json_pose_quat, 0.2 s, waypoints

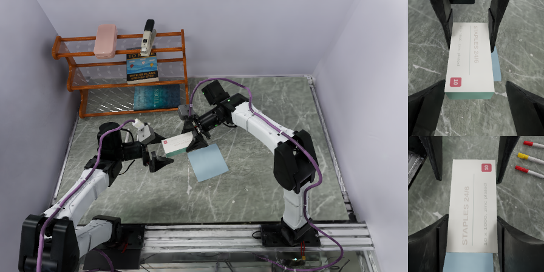R 290 58 188, -32 85 -42, 93 36 0, 54. L 259 121 185, 31 -93 -21, -95 -33 3, 83. Camera -135 4 952, 50 -1 -86, -1 -100 1
{"right": {"position": [0.290, 0.058, 0.188], "rotation": [0.444, -0.479, -0.694, -0.304], "gripper": 0.054}, "left": {"position": [0.259, 0.121, 0.185], "rotation": [0.376, 0.638, -0.443, 0.505], "gripper": 0.083}}

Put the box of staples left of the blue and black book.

{"right": {"rotation": [0.440, -0.481, -0.694, -0.304], "gripper": 0.013}, "left": {"position": [0.275, 0.106, 0.186], "rotation": [0.364, 0.633, -0.440, 0.522], "gripper": 0.084}}
